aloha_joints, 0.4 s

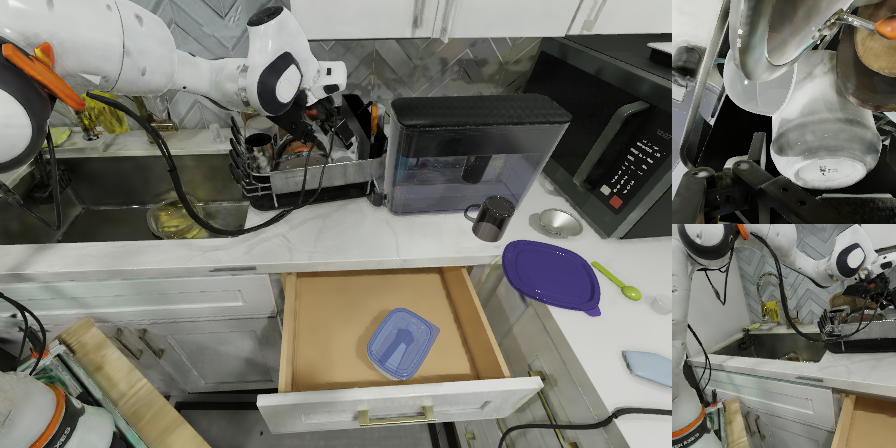R joints 1 22 -4 -95 -9 146 20, 781 -51 139, 46 -15 -88, 29 96 -1, 88. Camera 171 -476 566, 58 41 -70, 58 -81 0
[0.016, 0.389, -0.072, -1.650, -0.151, 2.548, 0.343, 1.00]

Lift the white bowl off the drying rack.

[0.006, 0.439, -0.068, -1.613, -0.137, 2.588, 0.333, 1.00]
